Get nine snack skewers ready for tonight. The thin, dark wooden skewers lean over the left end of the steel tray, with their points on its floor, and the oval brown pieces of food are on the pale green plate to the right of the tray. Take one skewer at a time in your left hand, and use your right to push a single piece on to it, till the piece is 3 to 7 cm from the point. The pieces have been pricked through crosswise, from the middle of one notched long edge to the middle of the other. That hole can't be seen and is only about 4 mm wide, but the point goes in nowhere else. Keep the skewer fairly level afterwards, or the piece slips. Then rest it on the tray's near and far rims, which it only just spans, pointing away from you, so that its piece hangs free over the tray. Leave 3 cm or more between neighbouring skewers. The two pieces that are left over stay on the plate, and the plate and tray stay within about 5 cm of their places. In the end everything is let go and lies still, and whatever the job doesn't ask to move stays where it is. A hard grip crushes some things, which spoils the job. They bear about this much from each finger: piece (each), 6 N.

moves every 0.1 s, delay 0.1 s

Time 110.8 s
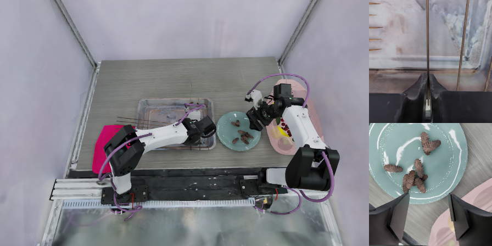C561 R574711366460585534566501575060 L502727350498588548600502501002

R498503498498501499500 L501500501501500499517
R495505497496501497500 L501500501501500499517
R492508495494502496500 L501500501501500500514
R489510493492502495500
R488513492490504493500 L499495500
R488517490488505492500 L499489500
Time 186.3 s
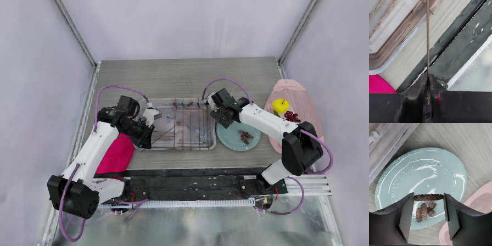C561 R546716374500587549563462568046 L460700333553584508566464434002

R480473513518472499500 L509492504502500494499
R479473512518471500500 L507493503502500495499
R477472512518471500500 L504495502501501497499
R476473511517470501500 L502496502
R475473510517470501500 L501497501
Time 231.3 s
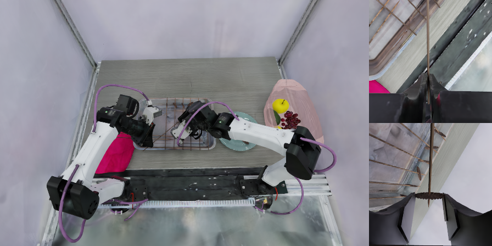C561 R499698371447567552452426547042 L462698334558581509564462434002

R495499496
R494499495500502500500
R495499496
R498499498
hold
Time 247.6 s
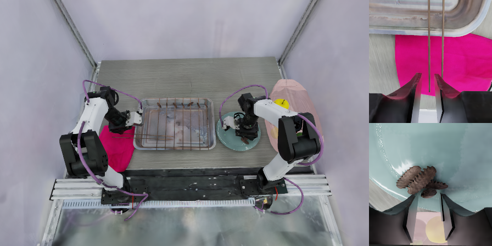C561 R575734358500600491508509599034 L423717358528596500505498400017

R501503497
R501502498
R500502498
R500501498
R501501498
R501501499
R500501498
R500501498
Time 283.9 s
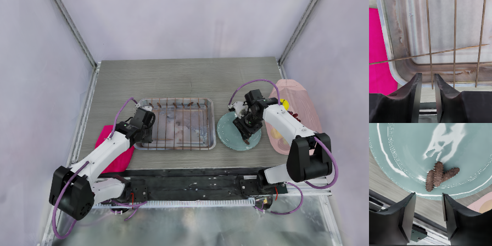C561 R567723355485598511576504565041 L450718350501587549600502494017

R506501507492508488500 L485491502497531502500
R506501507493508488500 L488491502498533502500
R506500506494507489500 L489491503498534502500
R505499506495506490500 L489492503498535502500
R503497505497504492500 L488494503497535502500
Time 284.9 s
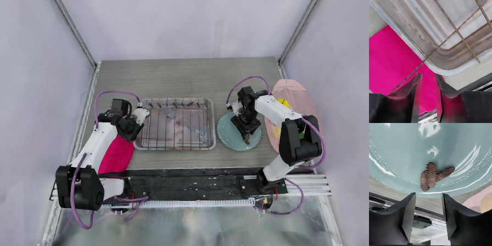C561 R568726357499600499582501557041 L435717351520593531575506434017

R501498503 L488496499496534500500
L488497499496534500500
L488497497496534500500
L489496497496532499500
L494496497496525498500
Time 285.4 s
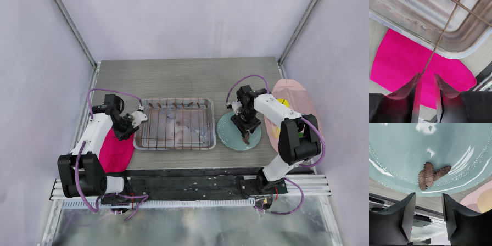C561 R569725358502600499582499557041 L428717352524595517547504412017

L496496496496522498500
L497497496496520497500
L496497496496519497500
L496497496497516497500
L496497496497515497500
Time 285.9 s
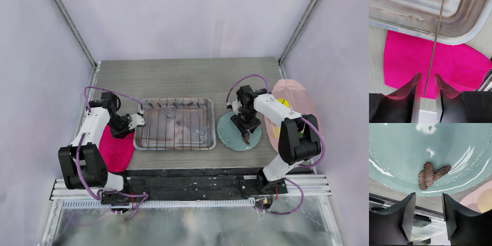C561 R569725358502600499582499557041 L424718353525596508524502403017

L496496495497515498500
L496496496497513498500
L498496496497509497500
L499497495497505497500
L500497495497503497500
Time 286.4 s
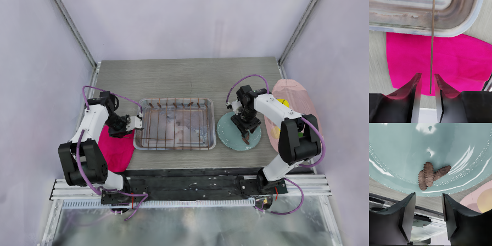C561 R569725358502600499582499557041 L423717353526597503509501400017

L500497495497501497500
L501496495497501497500
L501496495498500497500
L501497496498500498500
L503498496
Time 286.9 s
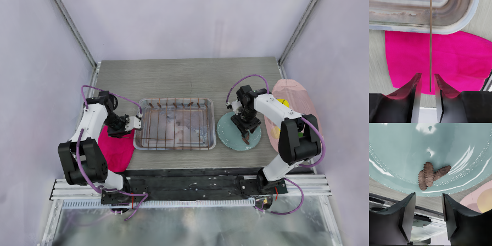C561 R569725358502600499582499557041 L422717353526597501507499400017

L503499498
L503499500
L502500501
hold
hold
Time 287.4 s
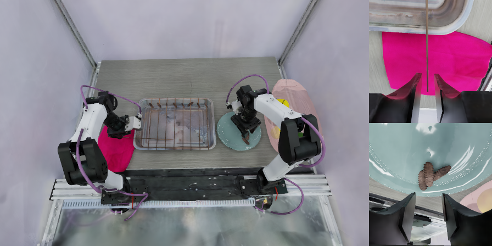C561 R569725358502600499582499557041 L422717352527596500507498400017

hold
hold
R500500500499495500520
R500500499499490500520
R500501499498482500515
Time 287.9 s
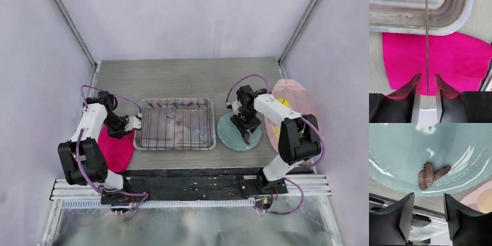C561 R569725358502600499582499557053 L423717352528596500507498400017

R499501499497476500500
R499501498497472500500
R499501497496470500500
R500501497496469501500
R501501496495468500500
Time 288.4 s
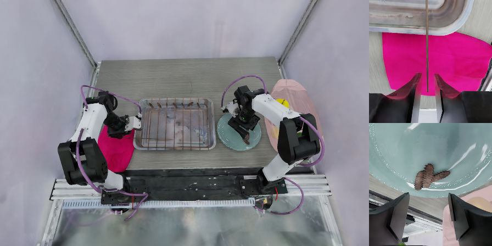C561 R569725359502600498564500577060 L423717352528596500507498400017

R500501496495468500500
R500502495495468500500
R500502494495468500500
R501502494494468500500
R501502493494468500500
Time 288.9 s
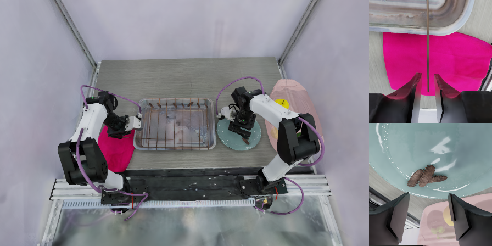C561 R568725360503600497534502594060 L422717352528596500507498400017

R501503491494467500500
R501503491494467500500
R502503490493467499500
R503504488493468499500
R504504487493468498500
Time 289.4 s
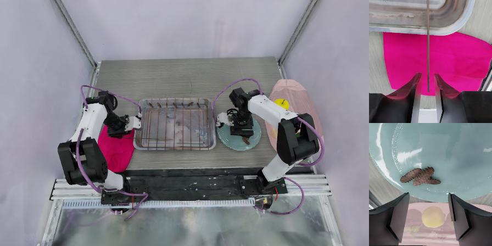C561 R567725361503600495499505600060 L422717352527596500507498400017

R505504486493468498500
R505504486493467498500
R505503486493467499500
R505502487494467499500
R504501487495471499500
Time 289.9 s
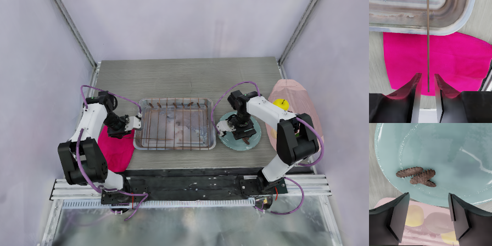C561 R567726361506599492464510593060 L422717352527596500507498400017

R504500486495474499500
R504501486495481499500
R505501486496488498500
R505501486496493498500
R505501485496495498500
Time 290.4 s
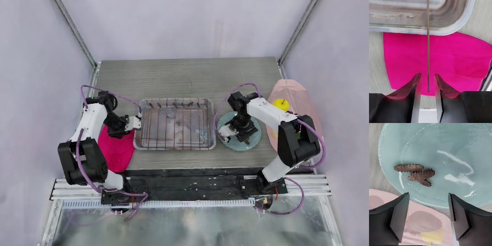C561 R567726361508599492444511582060 L422717352527596500507498400017

R505501485496496498500
R505501485496497498500
R505501487497498499500
R503500491
R502500496
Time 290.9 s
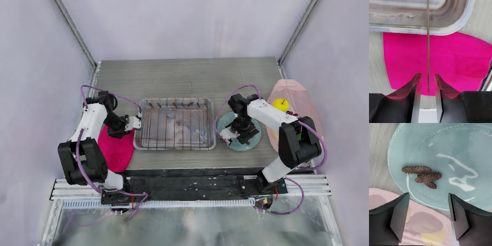C561 R568726358509599489442514580060 L422717352527596500507498400017

hold
hold
hold
R500507498503499496495 L498507500
R500512496505498492495 L495513499
R499512496506498492495 L495515499
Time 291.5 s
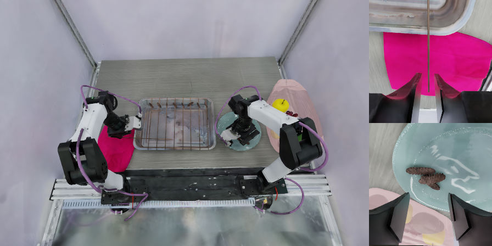C561 R568727356511599488440516579058 L422717353527596501507499400017

R498510504507500495500 L496518496
R498507510507502498500 L497519495
R498508511506503500500 L498518495
R498508509505502500500 L498516495
R498510507504502500500 L498512495
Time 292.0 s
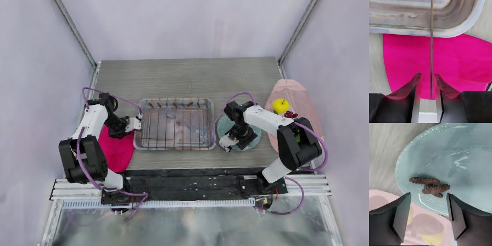C561 R568730355517598492439517577056 L422721353527596501508499400017

R498512507503502500500 L498509495
R497513507503502500500 L498508494
R497512507502502500500 L498508493
R497510506 L498507492
R498507505 L499507492
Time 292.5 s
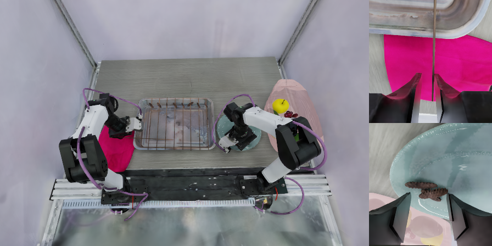C561 R568733355517598493439516577056 L422722354527596502508500400017

R498505504 L499506493
R498505504 L499503496
R498505503 L499502498
R499505503
R499503502
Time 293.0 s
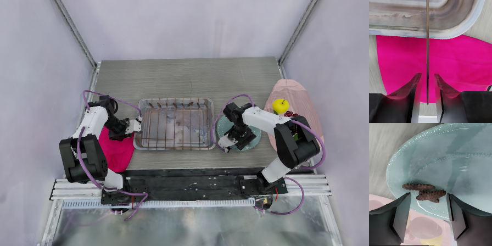C561 R568734356517598494439516578056 L421724352528596500508498400017

hold
hold
R500501500
hold
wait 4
R500501499500500500485 L500500500500500500482
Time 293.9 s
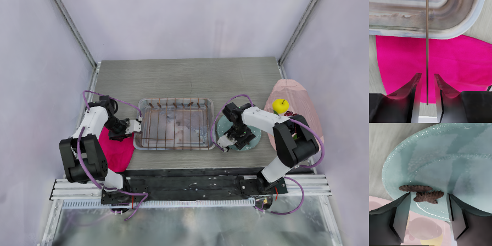C561 R568735357517598495440515579056 L421724352528596500507498400017

R500501499500500500485 L500499500500500500482
R500501499500500500489 L500499500500500500491
hold
hold
hold
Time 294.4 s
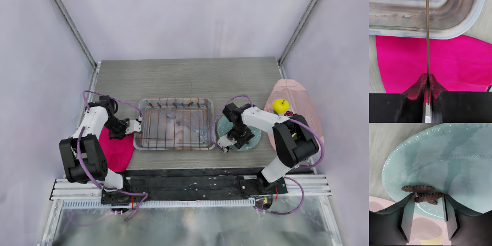C561 R568735357518598495440515579042 L421724352528596500507498400002

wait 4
R501495500 L499497500
R501489500 L499494500500500501499
R501481500 L495490500500499502499
R500473500 L491486500500497503499
R500468501 L481483501501491503499
R498465505 L472482501501484503499
R498472505 L466482500501478502499
R499479503 L465482500500475501499
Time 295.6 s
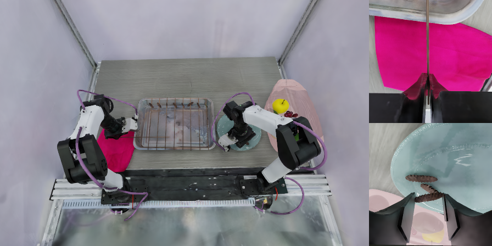C561 R568730356519598494440516578042 L415721352525597502516498401002

R499485503 L468483501500473501499
R498486504 L471484502500473500499
R498486506502500502500 L476487502499472500499
R497486506503500502500 L479487503499472499499
R497487506503500502500 L483486500502474496499
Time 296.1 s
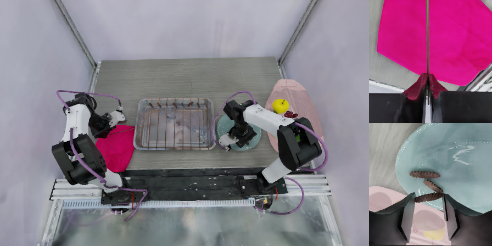C561 R569728355519598493440517578042 L403716352522597510545499411002

R498492503 L486484497504476493499
R500497501 L498482491507481488499
L512479490509485484499
L531476491508490485499
L546478491505494485499
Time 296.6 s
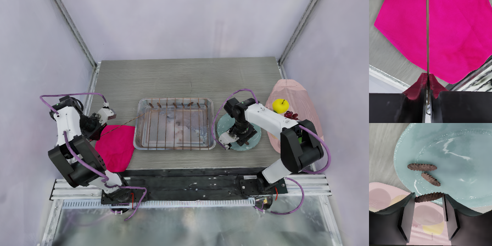C561 R568725356518598495440515579042 L398713348526595519566497425002

L552483490501496486499
L556487490498497486499
L556488489497496487499
L557488489496496487499
L543490491498496490499
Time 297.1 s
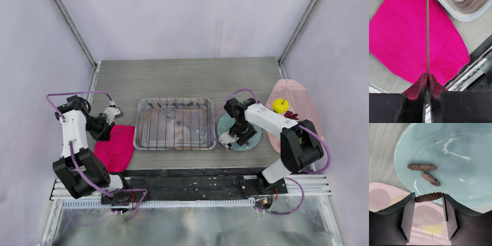C561 R568725356518598495440515579042 L413707345535592520567491426002

L542490491497495490499
L543490490496495489499
L551489489496495488499
L542490491497496490499
L542490490497495490499
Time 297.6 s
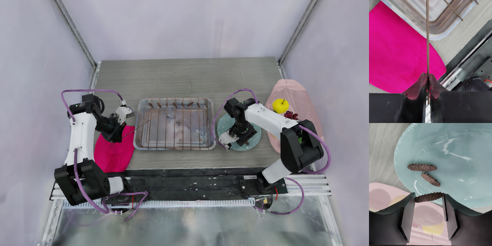C561 R568725356518598495440515579042 L428705342541590516566483427002

L544489490496495489499
L551489489495496488499
L542490492497496490499
L541490493497495490499
L539490495498494490499
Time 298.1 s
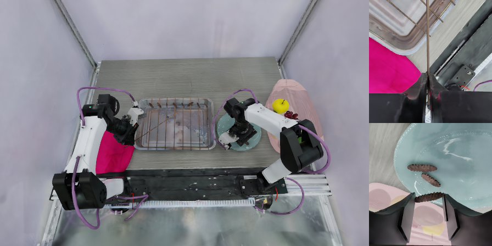C561 R568725356518598495440515579042 L442702338547588511565474429002

L541490496498495490499
L540489496499496490499
L530491499499496491499
L525492500500496491499
L523493501500496492499
